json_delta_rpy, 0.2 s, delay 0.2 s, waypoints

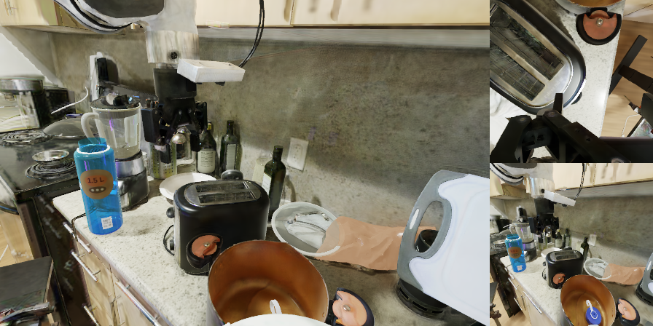R 499 26 474, 5 -7 -100, -88 -48 -1, 78. Camera 367 -413 658, 50 77 -39, 86 -51 9

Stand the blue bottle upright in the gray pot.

{"arm": {"position": {"x": -84.5, "y": 131.6, "z": 3.1}, "rotation": {"roll": 1.5, "pitch": 1.1, "yaw": -2.3}, "grip": 0.96}}
